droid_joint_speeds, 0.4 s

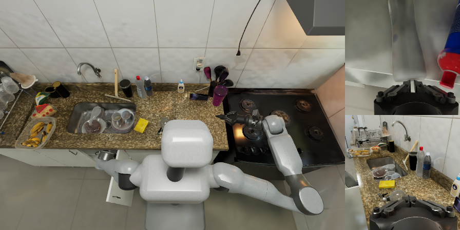R joints 14 -20 -39 115 75 -17 -62, 368 -251 347, 38 82 -42, 91 -42 0, 0. L joints 32 -48 78 -19 -110 1 19, 343 591 -383, 40 5 -92, 14 -99 0, 10. Camera -162 -4 1275, 50 2 -87, 2 -100 -1

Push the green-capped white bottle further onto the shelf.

[0.00, 0.00, 0.00, 0.00, 0.00, 0.00, 0.00, 1.00, -0.03, 0.07, 0.01, -0.13, 0.02, -0.02, -0.04, 0.44]
